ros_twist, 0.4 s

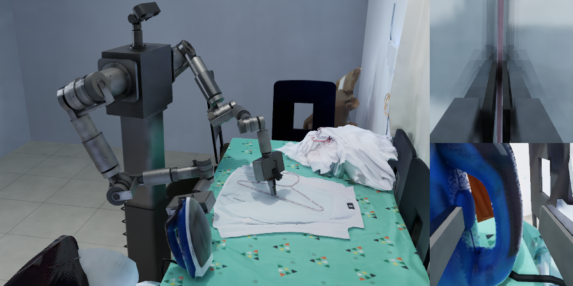R 392 -481 120, 7 -99 -8, -95 -4 -30, 44. L 582 35 25, 23 -8 -97, -35 -94 -1, 3. Camera 959 -1671 875, -33 88 -34, 94 35 0

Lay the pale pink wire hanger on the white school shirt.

right_twist: {linear: {x: 0.000, y: 0.000, z: 0.000}, angular: {x: 0.00, y: 0.00, z: 0.00}}
right_gripper: {position: 0.044}
left_twist: {linear: {x: 0.000, y: 0.000, z: -0.002}, angular: {x: 0.01, y: 0.00, z: -0.01}}
left_gripper: {position: 0.024}
